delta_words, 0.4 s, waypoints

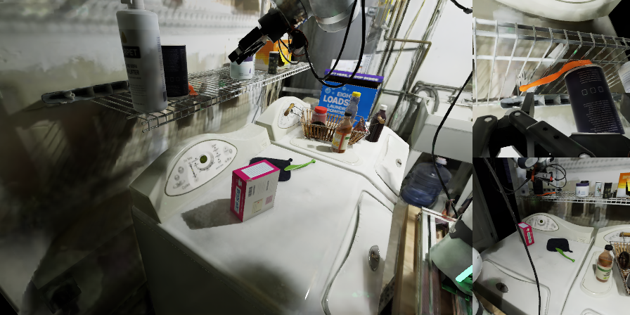R -3 99 710, -72 69 2, -21 -18 -96, 84. Camera 499, 3 51 86, 100 -6 0

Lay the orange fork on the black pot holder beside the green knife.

R left 81 down 5 away 60 tipnear 3 cw 14 tipright 5
